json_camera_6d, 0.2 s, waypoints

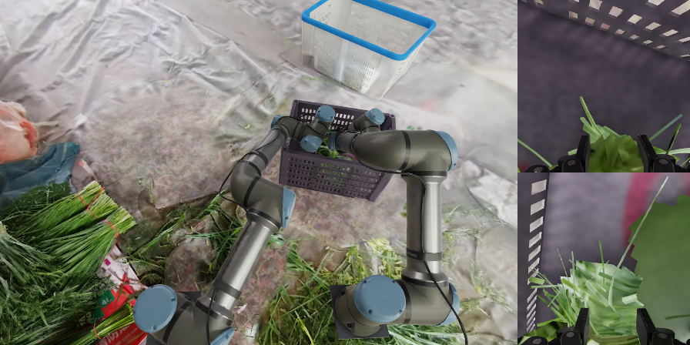R 370 -128 1478, -39 37 85, 6 93 -37, 45. L 258 -117 1459, -7 39 92, -7 -92 38, 44. Camera 1237, -1 -56 -83
{"right": {"position": [0.370, -0.128, 1.478], "rotation": [0.920, 0.089, 0.381, 0.064, 0.926, -0.371], "gripper": 0.045}, "left": {"position": [0.258, -0.117, 1.459], "rotation": [-0.996, 0.035, -0.087, -0.066, -0.921, 0.385], "gripper": 0.044}}

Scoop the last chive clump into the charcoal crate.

{"right": {"position": [0.374, -0.128, 1.475], "rotation": [0.920, 0.088, 0.382, 0.065, 0.926, -0.372], "gripper": 0.044}, "left": {"position": [0.255, -0.119, 1.457], "rotation": [-0.996, 0.036, -0.086, -0.066, -0.922, 0.382], "gripper": 0.044}}
